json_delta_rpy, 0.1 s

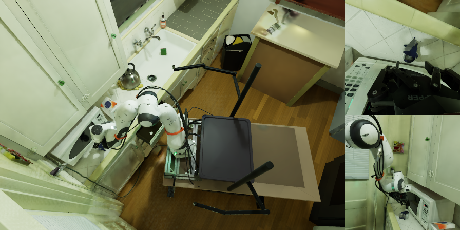R 613 69 120, 29 -5 -96, 15 99 -1, 76. Camera -25 549 1644, 5 -46 -89, -99 -11 0

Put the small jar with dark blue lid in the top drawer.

{"arm": {"position": {"x": 3.8, "y": -0.8, "z": -14.6}}}
